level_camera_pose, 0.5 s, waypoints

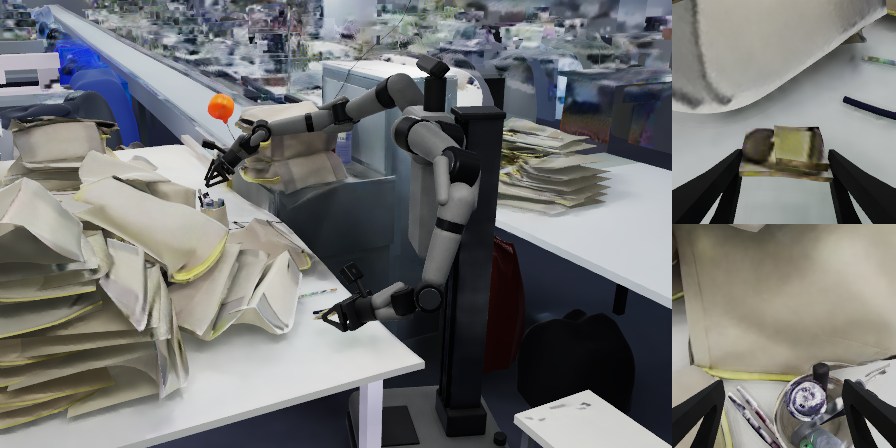R -427 633 2152, -72 67 -18, -22 2 98, 75. L -7 741 1414, -75 39 54, 60 3 80, 54. Camera 812, 0 34 94, 100 0 0
R393658788428567482478502598075 L498685604425539554560503580054

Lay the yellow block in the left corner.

R390660790425564484480501598077 L499690599424538553557501582012
